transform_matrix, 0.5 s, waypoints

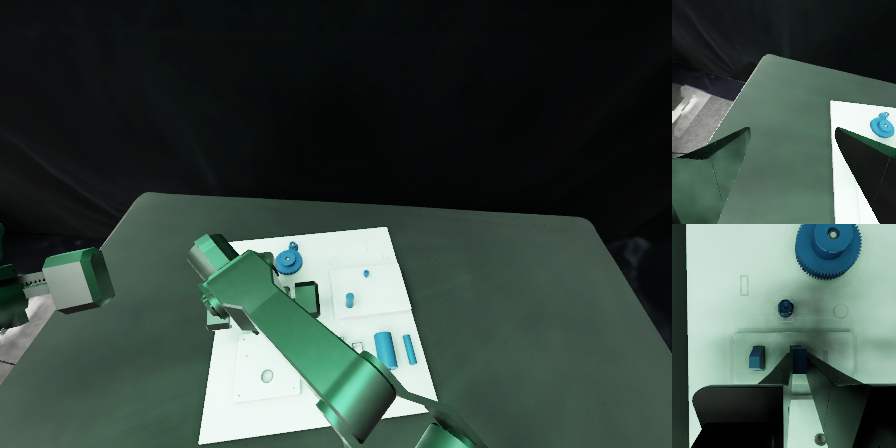R 359 134 30, 32 7 -94, 21 -98 0, 9. L 294 355 240, 69 25 -68, 34 -94 0, 78. Camera 151 -14 558, 63 6 -78, 9 -100 -1
right matrix: 0.924 0.208 0.321 0.359 0.197 -0.978 0.068 0.134 0.328 0.001 -0.945 0.030; gripper: 0.009
left matrix: 0.639 0.339 0.690 0.294 0.232 -0.941 0.247 0.355 0.733 0.002 -0.680 0.240; gripper: 0.078

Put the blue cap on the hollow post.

right matrix: 0.924 0.208 0.321 0.359 0.197 -0.978 0.068 0.134 0.328 0.001 -0.945 0.031; gripper: 0.029
left matrix: 0.640 0.338 0.690 0.294 0.230 -0.941 0.248 0.355 0.733 0.000 -0.680 0.240; gripper: 0.080
